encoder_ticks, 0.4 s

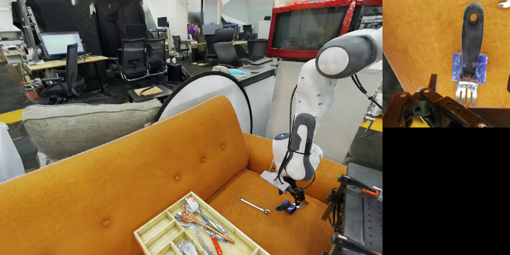R joints -19 66 -5 -120 -14 172 108, 341 -174 80, -27 -2 -96, 85 -46 -24, 86. Camera 324 582 836, 54 -68 -49, -80 -61 -4
1833,2804,1990,683,1893,4009,3282,86

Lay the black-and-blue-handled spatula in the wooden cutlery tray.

1850,2884,1977,738,1904,4046,3299,87
